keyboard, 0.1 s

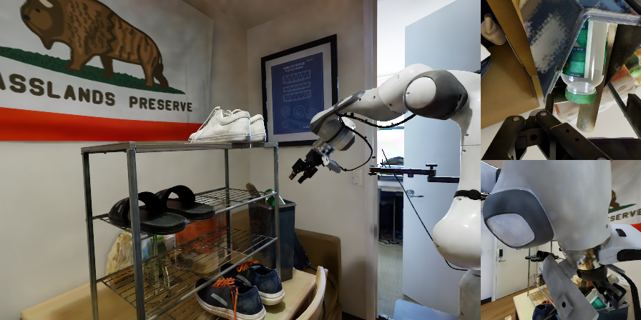R 252 152 1082, -60 76 24, -68 -34 -65, 75. Camera 608, 0 5 100, 100 3 0

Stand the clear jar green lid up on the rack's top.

> a5 r1 w6 j1
